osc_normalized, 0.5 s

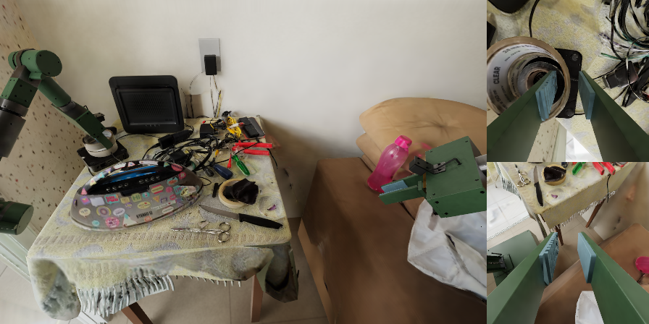R 474 -306 145, 32 55 -77, 87 -50 0, 24. L 755 456 77, 25 -18 -95, -60 -80 -1, 28. Base. Head 0 40. Camera 135 1 509, 77 0 -64, 1 -100 0

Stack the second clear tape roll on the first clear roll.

[0.000, 0.000, 0.000, 0.000, 0.000, 0.000, 0.45, -0.086, 0.019, 0.339, 0.006, 0.011, -0.004, 0.36, 0.000, 0.000, 0.000, 0.000, 0.000]
